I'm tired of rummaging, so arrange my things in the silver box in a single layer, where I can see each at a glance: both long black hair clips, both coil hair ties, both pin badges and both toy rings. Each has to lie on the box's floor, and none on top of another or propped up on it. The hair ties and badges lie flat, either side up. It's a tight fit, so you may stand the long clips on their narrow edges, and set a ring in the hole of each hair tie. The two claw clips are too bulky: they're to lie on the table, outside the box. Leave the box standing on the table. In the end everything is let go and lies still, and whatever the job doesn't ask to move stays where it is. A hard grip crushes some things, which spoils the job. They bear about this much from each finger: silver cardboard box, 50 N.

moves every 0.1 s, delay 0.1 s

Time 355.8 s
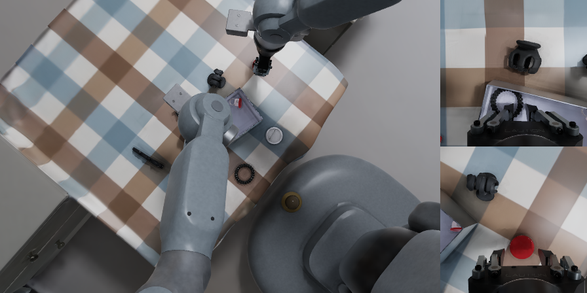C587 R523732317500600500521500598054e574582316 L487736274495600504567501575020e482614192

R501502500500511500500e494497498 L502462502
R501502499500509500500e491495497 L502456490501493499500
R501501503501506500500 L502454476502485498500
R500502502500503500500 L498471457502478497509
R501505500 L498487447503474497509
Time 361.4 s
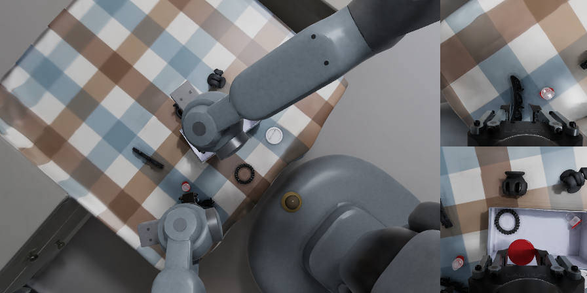C587 R493721268499600501578500563042e563598302 L482732226499600505476495597029e479617142

R504529496
R502528497
R501524499e506524486
R503522501e508525487
R503517497
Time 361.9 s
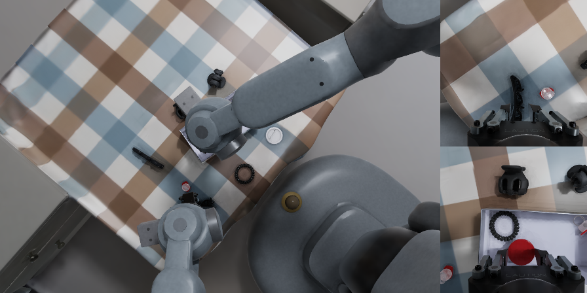C587 R494734268500600500578500562042e565610296 L482732226499600505476495597029e479617142

R500512499
R497507498
R497504497
R496502494e500508493
R496502494e501509492
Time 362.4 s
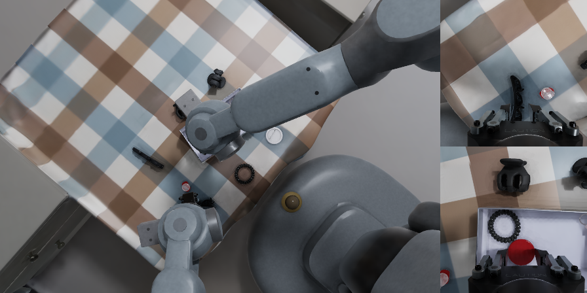C587 R493737267500600501578500562042e566613294 L482732226499600505476495597029e479617142

R498502494
R499501498
R500501500500500500514
R500501499500500500512
R500501499500500500510
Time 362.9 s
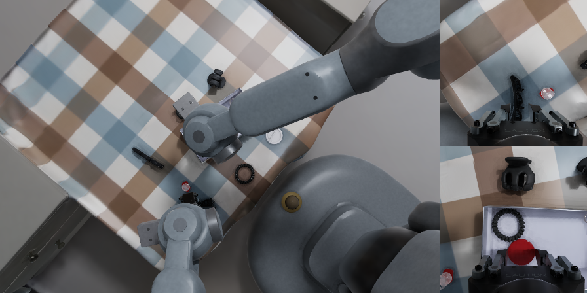C587 R492737266500600500578500562050e566615292 L482732226499600505476495597029e479617142

hold
hold
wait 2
R500494500 L500504499
R501489501 L501508499
R504478507499502500500 L501513500
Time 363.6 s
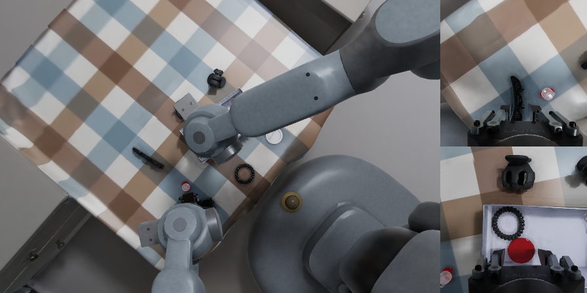C587 R493736265500600500578500562052e568614295 L482733226499600504476495597029e480618142

R507471513500504500500 L501516501
R516469524500506501500 L501514499
R525471529500507501500e540495528 L500511498e506507499
R533476539500508500500e548496527 L500506499e505505498
R534480536499508501500 L500503500
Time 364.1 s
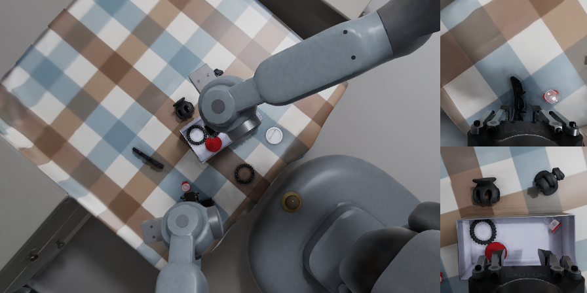C587 R503722279500600500585500553052e582610306 L483739226499600504476495597029e482620144

R536482539499508500500 L499501501501500500471
R536481539500508500500 L500501500501500500471
R533481540500508501500e545490515 L500500499500500500482
R533482539500508501500e544492511 L500500499500500500484
R529489531500506500500 L500500499500500500484
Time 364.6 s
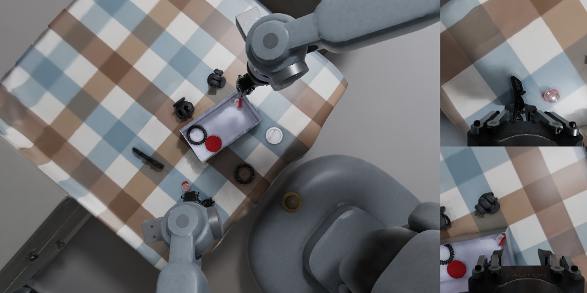C587 R522714301500600500592500539052e602604315 L483739227499600505476495597017e482621143

R524493525500505500500 L499500499500500500484
R515500515499503500500
R510505510499502500500
R504505503
R503502502e503505497
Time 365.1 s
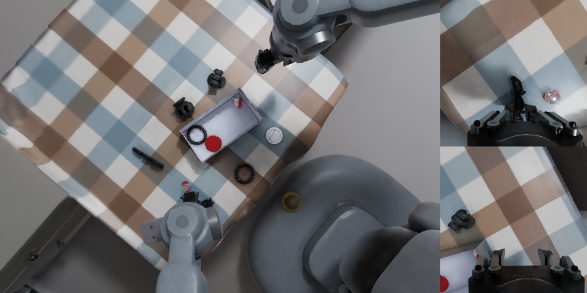C587 R529714308500600499594500534052e612602317 L482739226499600505476495597017e482621143

Re502505498
hold
hold
hold
L500494500
L500488500
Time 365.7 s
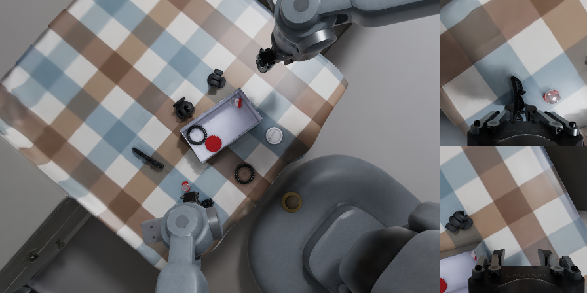C587 R529714309500600499594501534052e613603317 L483739226499600505476495597017e481620143

L501476504500501500490
L501467509501503500490
L505463526501509500490
L509464539500515500490
L514472554501519500490e496505539
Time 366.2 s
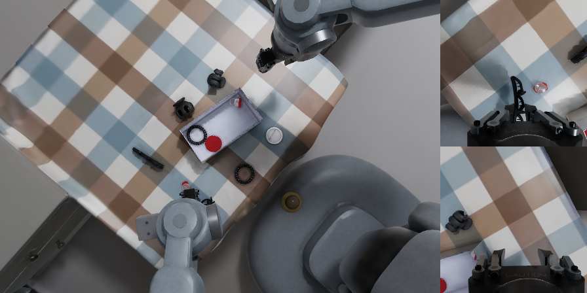C587 R529714309500600499594500534052e613603317 L484724234500600504488496599017e478617148

L516481556501519500490e500507546
L515486557501518500490
L510486557500517501490
L511489553499517501490
L511491553500517501490
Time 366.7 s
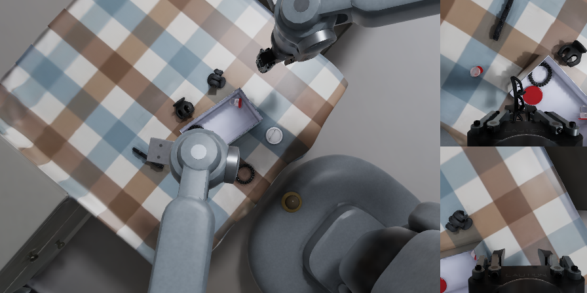C587 R529714308500600499594500534052e613603317 L493716263502600505523494597017e478618171

L508501542500514500490
L505509534500511500490
L500514517499507501490
L499513508500504501490e502496514
L497509502e499495507
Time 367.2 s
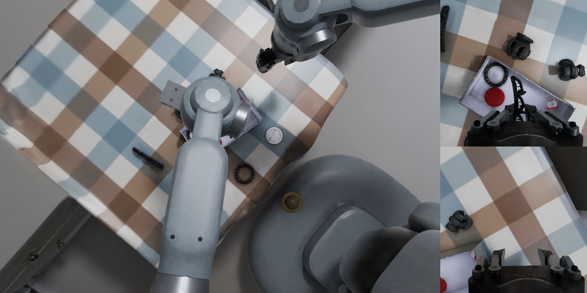C587 R529714308500600499594500534052e613603317 L496719277503600505540494591017e482617187

L498502500
L500499502
L501499502
L501499502
L500499502
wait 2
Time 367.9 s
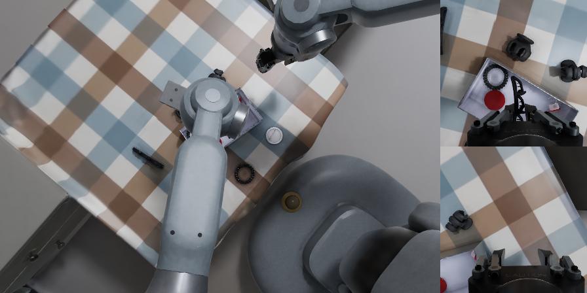C587 R529714308500600499594500534052e613603317 L496720277503600505541494591017e482617189

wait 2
L501505500
L502509500499498501490
L501517498
L501522498
L499526496499503500490
L500528497500505500490
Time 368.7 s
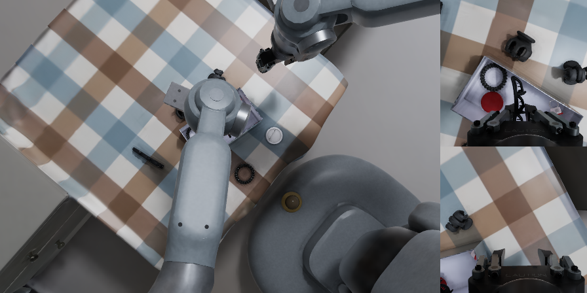C587 R529714308500600499594500534052e613603317 L496728278502600505541495591017e485619191

L500525497500503500490
L499522496499502500490
L499516498
L499512497
L498507496499502500490
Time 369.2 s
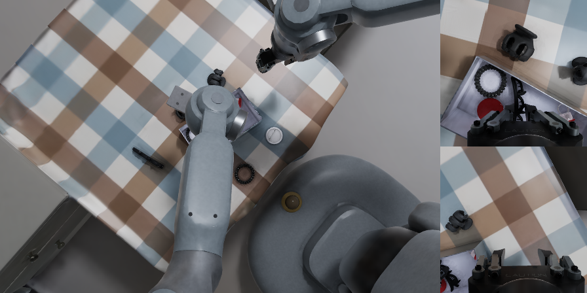C587 R529714308500600499594500534052e613603317 L496737277503600505545495589017e488621193

L497505495500504500490
L496503495500505500490
L494501494500505500490
L495499497500503501490
L497500498
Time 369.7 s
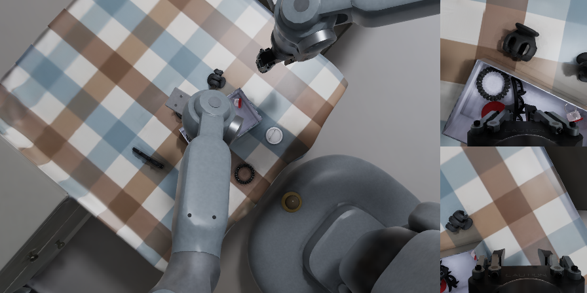C587 R529714308500600499594500534052e613603317 L494738276503600505550494586017e487620193

L500500499500501500514
L500500500500500500509
L500500500500500500506
hold
hold
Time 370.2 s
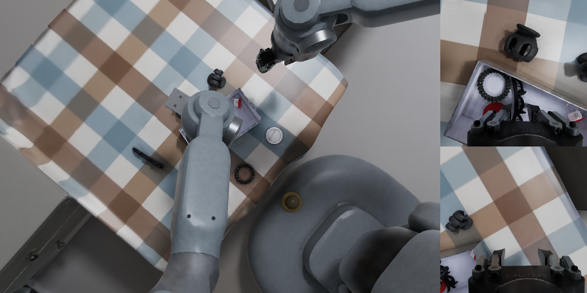C587 R529714308500600499594500534052e612603317 L494738276503600505551494586025e486620192

hold
L499494499
L499488499
R498501494500500500467 L499476500
R496502488500500500467 L500468500
R492504474500500500477 L491461491
R490506466501500499493 L482458480500500500500
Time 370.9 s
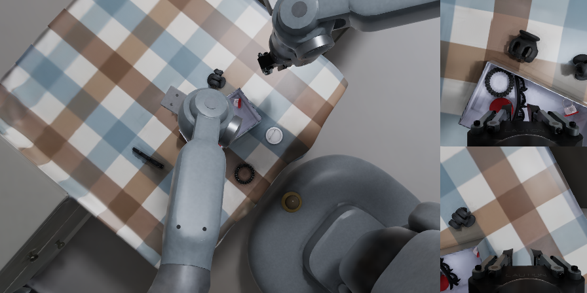C587 R527714304500600500594501533021e610606315 L493726273503600504551495586025e481616186

R486509452 L469470465499500501500
R484510445 L465481458499501501500
R483511439e478525481 L461490451498500501500
R483511439e476526478 L460491453
R482510438 L468493461499500500500
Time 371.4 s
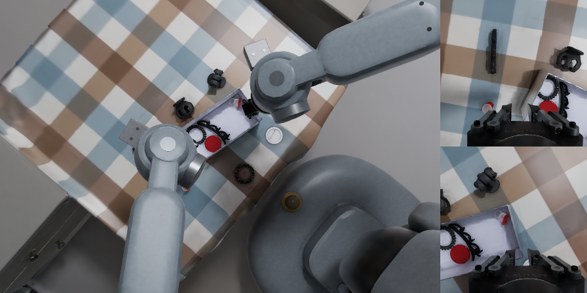C587 R518719277500600500594500534020e598615308 L473716251501600501551498586025e471608168

R481510441 L471493467
R484513443 L482494480
R484514445 L486496484499500501500
R488519457 L496498495
R492524467
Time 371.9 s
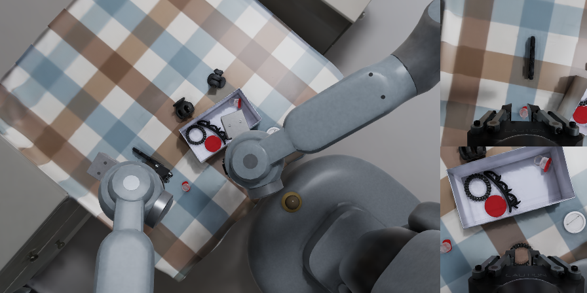C587 R509724248500600499594501534020e585624295 L464714240500600500551500586025e468603158

R498524485 Le496492502
R500520494 Le495490503
R501511502e496498500
R502505501e497497503
R499501504
